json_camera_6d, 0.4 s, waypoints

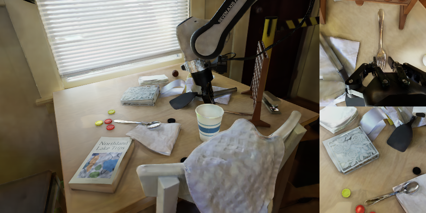R 214 1 832, 37 85 37, -27 48 -83, 42. Camera 439, -8 -88 -48
{"arm": {"position": [0.214, 0.001, 0.832], "rotation": [0.886, -0.213, -0.411, -0.272, 0.479, -0.835], "gripper": 0.042}}

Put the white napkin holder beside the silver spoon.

{"arm": {"position": [0.192, -0.052, 0.809], "rotation": [0.889, -0.214, -0.405, -0.266, 0.481, -0.836], "gripper": 0.042}}
